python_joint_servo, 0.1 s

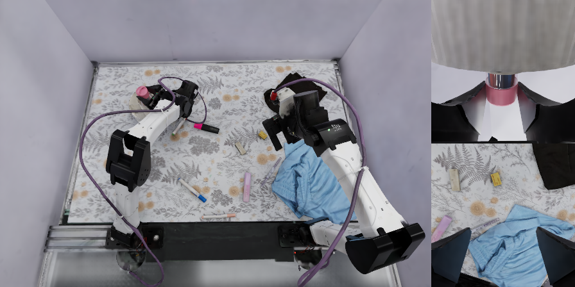R joints 16 80 76 -51 -2 -15, 319 -215 191, 54 18 -82, 49 -86 13, 93. L joints -23 128 101 -48 -65 106, 498 276 153, 46 79 -41, -87 49 -2, 42. Camera 4 9 896, 37 0 -93, -1 -100 -1
right.servo_j([0.283, 1.395, 1.320, -0.897, -0.034, -0.256])
right.gripper.move(0.093)
left.servo_j([-0.407, 2.238, 1.771, -0.831, -1.135, 1.852])
left.gripper.move(0.042)

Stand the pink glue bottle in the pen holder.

left.servo_j([-0.414, 2.260, 1.753, -0.814, -1.153, 1.853])
left.gripper.move(0.000)
